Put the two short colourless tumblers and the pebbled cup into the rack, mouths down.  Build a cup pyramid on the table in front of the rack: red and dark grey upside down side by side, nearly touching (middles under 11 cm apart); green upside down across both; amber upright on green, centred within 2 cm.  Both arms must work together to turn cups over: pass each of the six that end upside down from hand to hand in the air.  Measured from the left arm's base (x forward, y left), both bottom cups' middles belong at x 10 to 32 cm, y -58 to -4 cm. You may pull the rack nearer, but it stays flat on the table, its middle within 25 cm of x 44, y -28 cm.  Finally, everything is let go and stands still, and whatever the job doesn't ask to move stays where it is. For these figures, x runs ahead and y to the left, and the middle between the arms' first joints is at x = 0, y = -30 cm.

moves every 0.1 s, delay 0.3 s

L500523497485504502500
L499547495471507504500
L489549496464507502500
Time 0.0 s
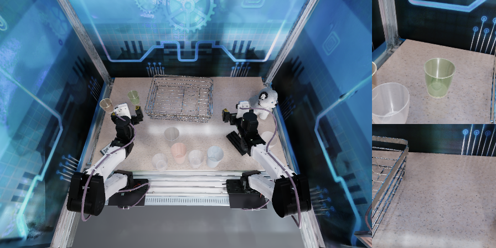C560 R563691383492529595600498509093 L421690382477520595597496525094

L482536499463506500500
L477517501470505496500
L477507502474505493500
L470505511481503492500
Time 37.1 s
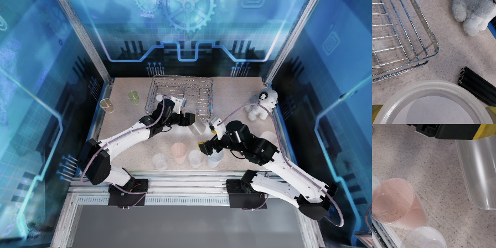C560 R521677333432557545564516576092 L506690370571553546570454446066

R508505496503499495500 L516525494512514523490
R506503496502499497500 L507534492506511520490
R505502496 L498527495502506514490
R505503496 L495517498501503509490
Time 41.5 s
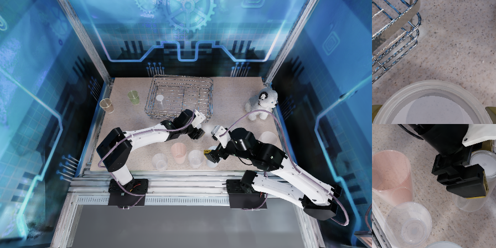C560 R526678328435560546558500581092 L516711366556571544562500421065

hold
hold
hold
L500500500500500500520
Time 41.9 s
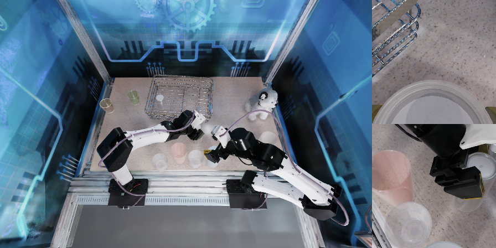C560 R526678328435560546558500581092 L516713365555572543562500421065

L499499500500500500520
L499499500500500500514
hold
L489497492495499504500
L479495483491499509500
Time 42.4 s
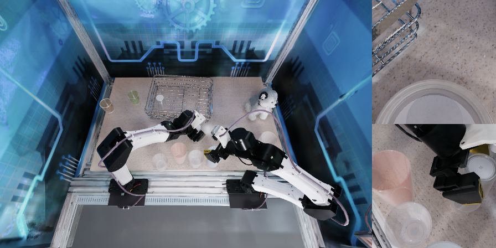C560 R526678328435560546558500581092 L516713365555572543562500421084

R489500499500497500500 L484459486493496499510
R478500499500494500500 L494416495498493486510
R459504494500489499500 L495395505500486472505
R445509492499486498500 L488398508498482465500
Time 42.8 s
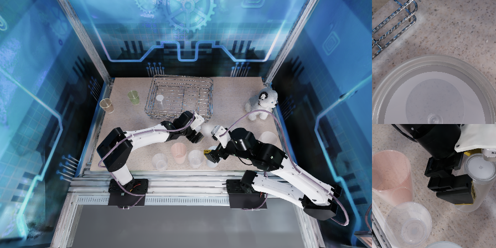C560 R526678328435560546558500582092 L512716363550577539562499422086

R443520493498487496500 L476428507492479465500
R448526497498490497500 L473450506487479465500
R464528501498494496500 L473464503486481465500
R477529501498497496500 L474465502486482463500
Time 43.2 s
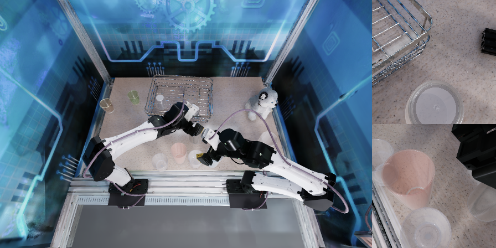C560 R514683325433565536547500588092 L509690364561565547570485430093

R487518501499498498500 L475459500488484461500
R492508499 L476452499490485459500
R494501499 L475451496491487458500
R495500499 L475451494491488458500
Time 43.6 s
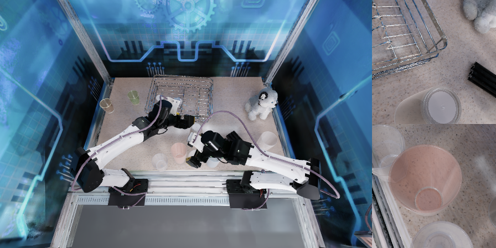C560 R505694325436571529542500591092 L498683366566554553575455452093

R496501499 L473454491491490457500
R496502498 L472454489491491456500
R497502498 L471456485492494456500
R498502499 L471456481492496456500
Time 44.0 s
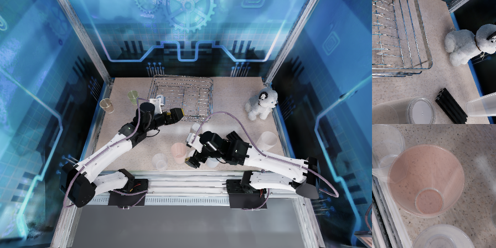C560 R504694325435570530542500591092 L488675366571536561561426472093

L471462478494497459500
L471469476495498462500
L475478479497499470500
L480484482499500477500
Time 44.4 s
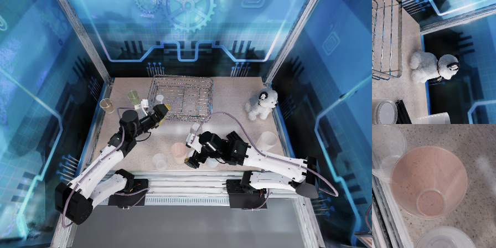C560 R503695325435571529541500591092 L477668363572515567530405488093

L490485487501501485500
L497486491502502491500
L500485493504503494500
L500486494504502496500
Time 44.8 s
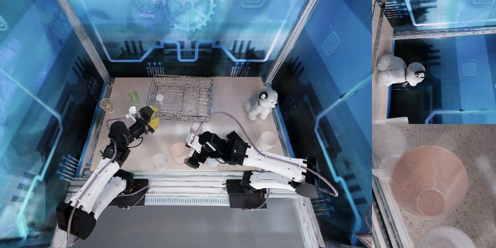C560 R503695325435571529541500591092 L468666358570501571505400496093

L500487495505502497500
L500488495505502498500
L500489496505501498500
L499492497503501499500
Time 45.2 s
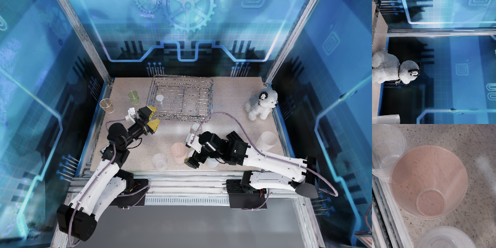C560 R503695325435571529541500591092 L468665358571498571500400498093

L500496498
hold
hold
hold
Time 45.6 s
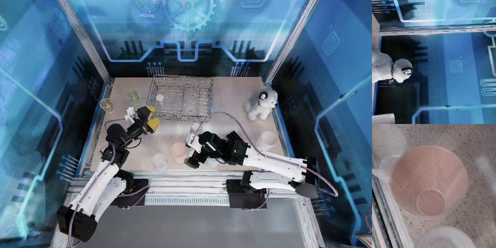C560 R503695325435571529541500591092 L468662357571494570498400494093

R488498503502500504500
R477497507503499507500
R468508510503499507500
R465519511502499505500
R467530510501499502500
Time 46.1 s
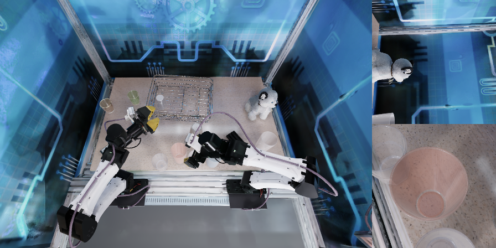C560 R502695325435570529541500591092 L468662356572494570498400493093

R469533509500499500500
R476529507500499500500
R482525504500499499500
R489513501
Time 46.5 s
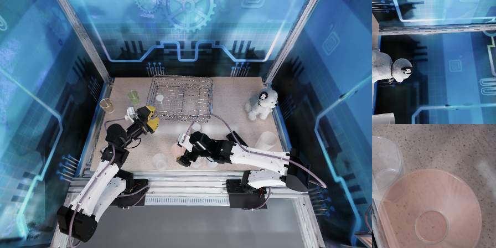C560 R492703329434570529541500591092 L468662356572494570498400493093

R493505499
R496500498
R498500498
R499502498
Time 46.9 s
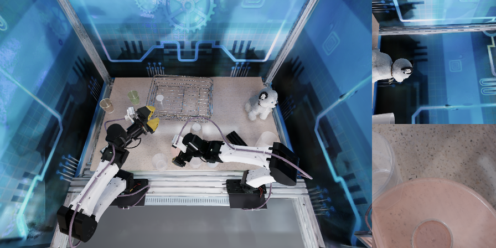C560 R488711331436571528540500591092 L468662356572494570498400493093

R500502498
R501503499
R501502499
hold
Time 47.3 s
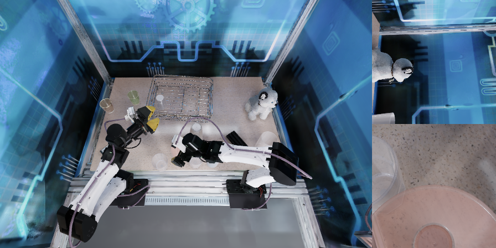C560 R487711331435570528540500592092 L468662356572494570498400494093

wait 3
L499498500
R500501501500500500493
R500501501500500500493
R500501501500500500486 L500498500
R500501501500500500486 L500498500
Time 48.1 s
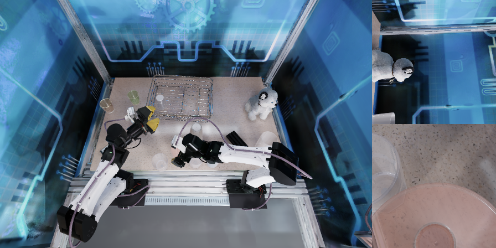C560 R487711330435570528540500592090 L468662356572495570498400494093

R500501500499500500486 L500498500
R500501500499500500493 L500498500
R496488502495502503493
R491476503490504506493
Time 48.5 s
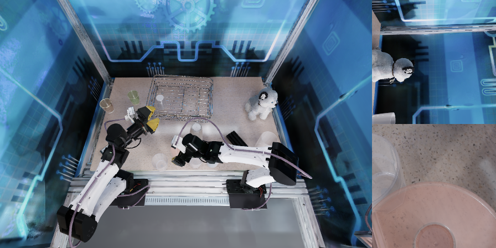C560 R487711330435570528540500592082 L468662356572495570498400494093

R488453519486510516490
R485430535483516527490
R492425545482520535490
R499428543481520538490
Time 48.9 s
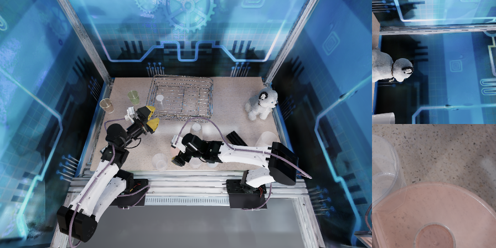C560 R486710331435571527541503591082 L468662356572495570498400494093

R508434537481518541490
R514437535482518542490
R521444532482518542490
R524447531482518541490
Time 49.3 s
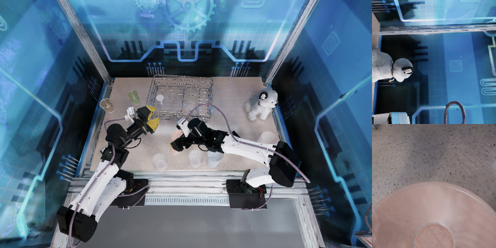C560 R487698346427560533558529576082 L468662356572495570498400494093

R523445531483518542490
R522442531484518542490
R521439531485518542490
R521438531486517542490
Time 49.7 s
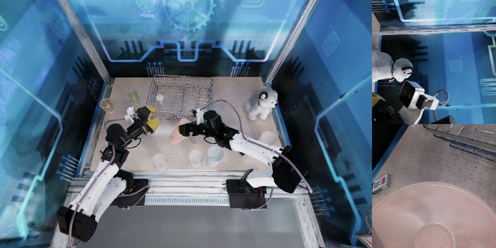C560 R496692359420543543560561551082 L468662356572495570498400494093

R520437530487517543490 L501495508503498499500
R519437530488517543490 L503491517505497498500
R517444529488515540490 L512498528502497498500
R516451530488515537490 L521510539498498500500
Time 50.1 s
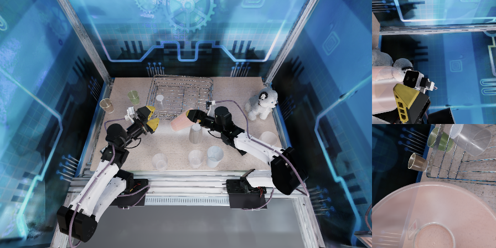C560 R505684371421527556546586523082 L468662356572494570498400494093

R514461528491512530490 L525514533496499501500
R511465524494510524490 L524510525497500501500
R507464516500507518490 L514498512
R505462511504505513490 L506488506505499498500
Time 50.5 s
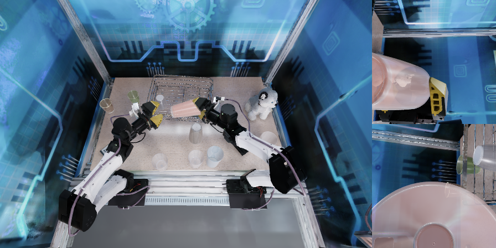C560 R509676379425512565518598502082 L473666366572499570500400499093

R503462508506503510490 L501489502505498498500
R503463507507503508490 L501493501504499498500
R503464506508502508490 L501495501503499499500
R503464506508502507490 L501496501
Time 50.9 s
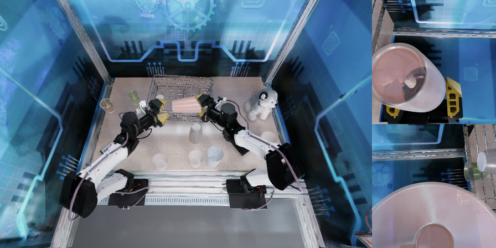C560 R511677382428510569507599493082 L477669370572503569501400503093

R502467505507502506490 L501498501
R502476503505501504490
R502487501503501502490
R502496499
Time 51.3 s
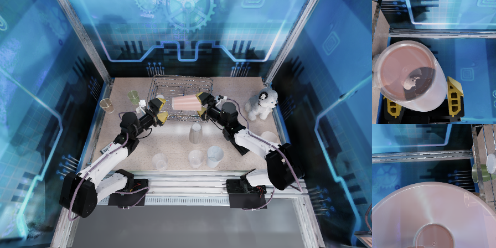C560 R511672383429506570503600495082 L477668370572501570500400500093

R501498498
R501499498 L500502500
R501498498 L500502500
R500499498
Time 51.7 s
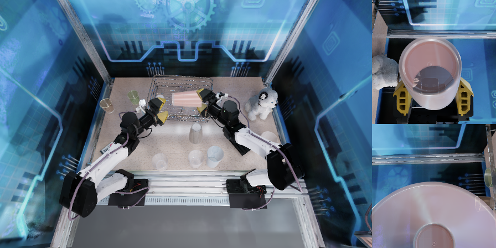C560 R511668384429501571500600499082 L477667370571500570500400499093

hold
R500502499
R500503499
R500503499
R500503499
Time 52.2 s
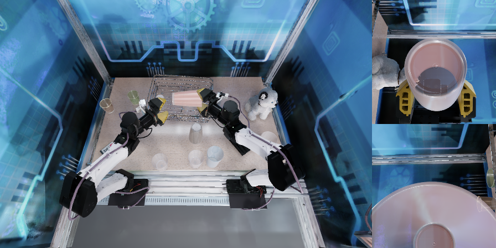C560 R511667384429500571500600499082 L477667370571500570500400499093

R499503499
R499503500
R500503500
R500504500 L504496505502499499500
R499504500 L507491510504499497500
R499503500 L516492519503499497500
R500503500 L521490524503499497500
R500503500 L525487526503499497500
R500503500 L525487526502499497500
R500503500 L521487522502499498493
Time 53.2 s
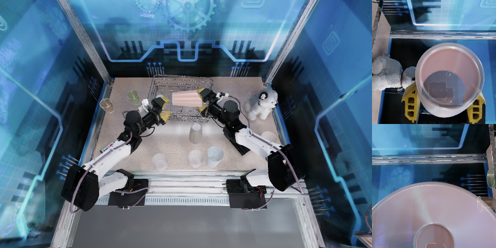C560 R511667384429500571500600500082 L481670374572501570501400501093

R500502500 L517489518502499498493
R499502500 L509490511502499498495
L504491506
L501491503
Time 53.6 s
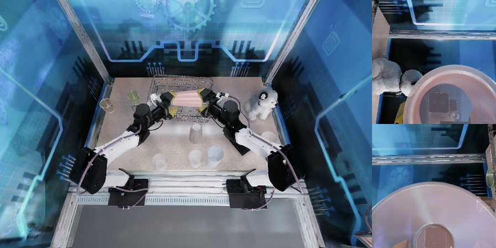C560 R511667384430501571500600499082 L489670382573502569501400502089

L501491502
L501491502
L501491502
L501492502
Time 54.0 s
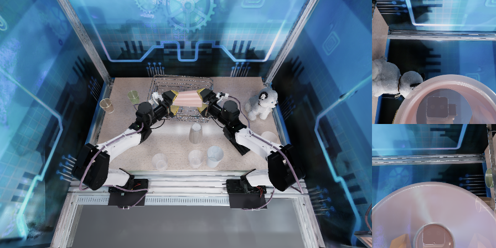C560 R511667384430501571500600499082 L491670383572502569501400502086

L501495501
hold
hold
hold
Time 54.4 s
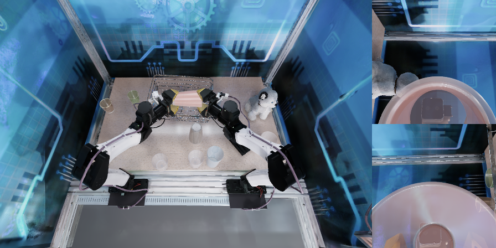C560 R511667384430501571500600499082 L491668384572500569500400500086

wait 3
L500500500499500499493
L500500500499500500493
L500501500500500500486
L500501500500500500486
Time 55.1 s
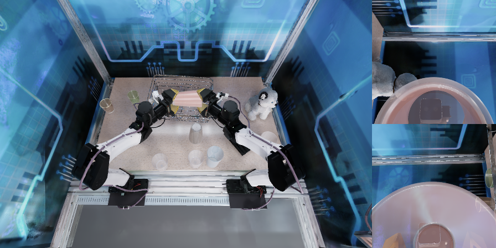C560 R511667384430501571500600499082 L491668384572500570500400500085

L500500500500500500486
L500501500500500500486
L500501500500500500486
L500501500500500500493
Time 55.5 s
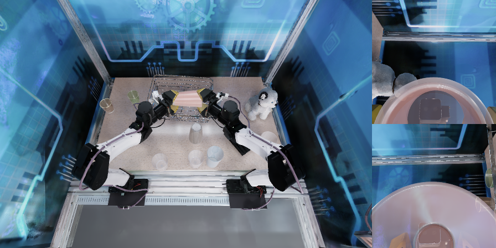C560 R511667384430501571500600499082 L491668384572500570499400500067

R500501500500500501514 L500501500500500500493
R500501499500500501511 L500501500500500500493
R511512505499499495509
R522525510497498488500
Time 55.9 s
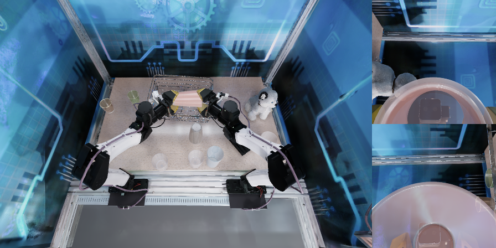C560 R511667384430501571500600499083 L491668384572500570499400500066

R522530508500498478500 L492518501500502513490
R512535499502496470500 L485537503499505526490
R490532481505490465500 L479539502503507536490
R477524468509486462500 L477532499507509541490
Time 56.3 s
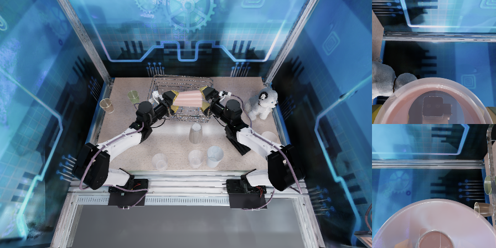C560 R516668387432502573504600502092 L491668384572500570500400500066

R471514457513483461500 L482520489511514542490
R474509454516482461500 L486514481513518542490
R482510455517483461500 L486508473514521541490
R488514457517484461500 L485504470515522540490
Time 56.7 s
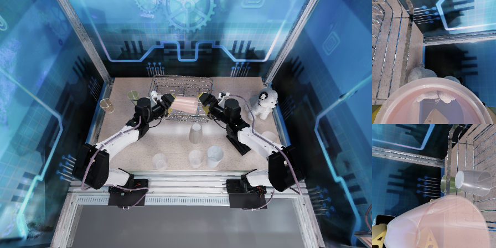C560 R514678383430520568535593508092 L485680386570522568531405499066

R492517456517483461500 L484504467515523539490
R496517456517483462500 L484505466514524538490
R501515456518482463500 L485506468514523538490
R504513456519481464500 L485505470515522538490
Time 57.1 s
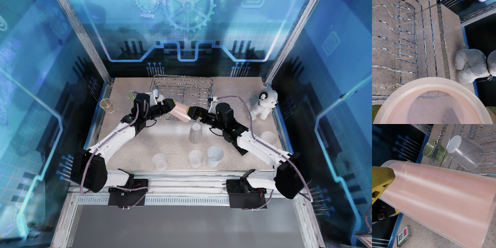C560 R505680369426533558559573533092 L481683382568542560563425481066

R508512457519479465500 L489504477518519538490
R511511458519479465500 L494503482520517537490
R512508460518479469500 L509509483519517533490
R512504461518479472500 L520515484518517529490
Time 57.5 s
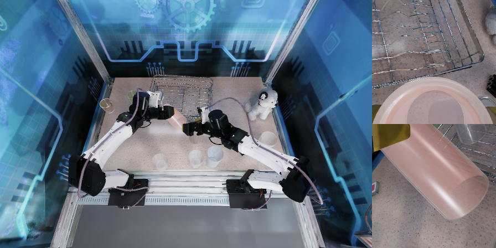C560 R502684355427547550569544558092 L478685376562557554579455458066

R511499468515483479500 L519529481510514524490
R509495475512487485500 L512544481503511520490
R509495485508493490500 L500539489500505514490
R509496492504497493500 L494527495499502509490
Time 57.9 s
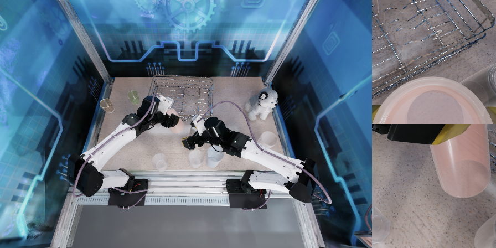C560 R502686342430557543560514579092 L484688370555565553577487437066

R509497496502499495500 L494510500501500504490
R508496497501500497500 L496504500
R508496497 L496505499
R508496497 L497505498
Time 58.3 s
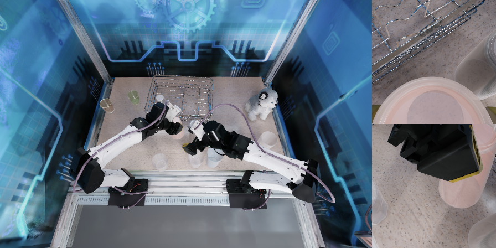C560 R502685338431559542553503585092 L487697366549571550573497432066

R506496497 L497505497
R504498498 L497503498
R502501499 L498501499
R501503499
